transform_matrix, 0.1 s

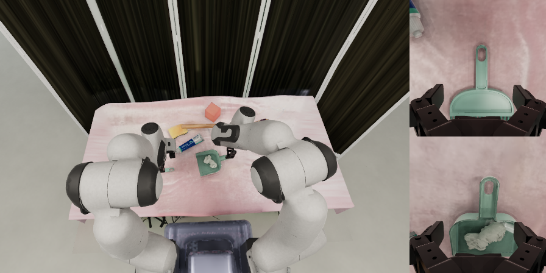R 488 -84 101, -3 22 -98, -98 -20 -1, 81. L 424 242 87, 0 0 -100, -99 -11 0, 81. Camera -99 28 1200, 52 0 -85, -1 -100 0
right matrix: 0.200 -0.979 -0.031 0.488 -0.955 -0.202 0.219 -0.084 -0.221 -0.015 -0.975 0.101; gripper: 0.081
left matrix: 0.107 -0.994 -0.003 0.424 -0.994 -0.107 -0.001 0.242 0.001 0.003 -1.000 0.087; gripper: 0.081

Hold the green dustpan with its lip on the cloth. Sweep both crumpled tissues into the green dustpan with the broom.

right matrix: 0.196 -0.980 -0.044 0.476 -0.960 -0.201 0.196 -0.081 -0.201 0.003 -0.980 0.139; gripper: 0.085
left matrix: 0.115 -0.993 -0.003 0.417 -0.993 -0.115 -0.005 0.242 0.004 0.003 -1.000 0.133; gripper: 0.085
